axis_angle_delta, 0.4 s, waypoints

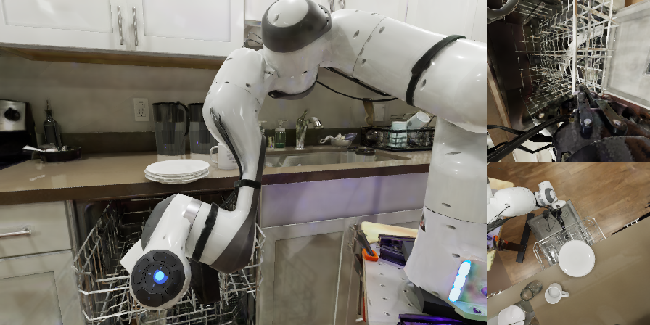R 579 85 -195, 50 -63 -59, -37 46 -81, 0. Camera 184 526 224, 39 -90 -21, -92 -40 0

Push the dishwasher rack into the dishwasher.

position: 6.4 -7.0 0.0; rotation: -0.61 -0.55 0.57 1.6
